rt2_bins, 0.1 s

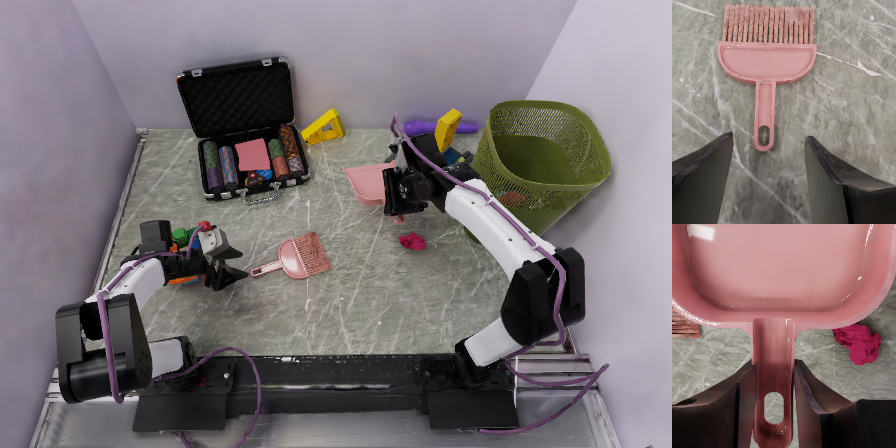R 337 -147 172, 50 28 -82, 27 -95 -16, 26. L 236 202 93, 34 -88 -34, -93 -37 1, 52. Camera -180 9 947, 52 -3 -85, -2 -100 3

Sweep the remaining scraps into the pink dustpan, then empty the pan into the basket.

0 127 132 121 125 129 131 255 128 128 128 128 128 128 103
